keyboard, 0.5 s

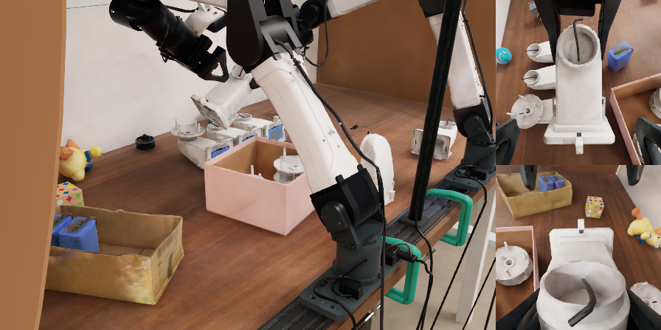R -10 262 1076, -71 44 -55, -67 -16 73, 55. L -81 222 1000, 46 64 61, 67 19 -72, 92. Camera 480, 0 40 92, 100 1 0

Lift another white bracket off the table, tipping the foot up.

R> x42
